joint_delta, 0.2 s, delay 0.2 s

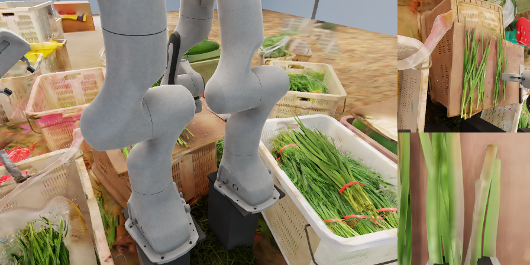R joints -2 20 2 -152 -4 172 53, 407 -138 25, 0 1 -100, -6 -100 -1, 18. L joints 3 -8 40 -125 -22 96 88, 366 393 344, 5 -57 -82, 8 -82 57, 78. Camera -476 284 603, 72 -42 -55, -50 -86 0

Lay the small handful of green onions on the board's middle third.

R508523493507497516505499
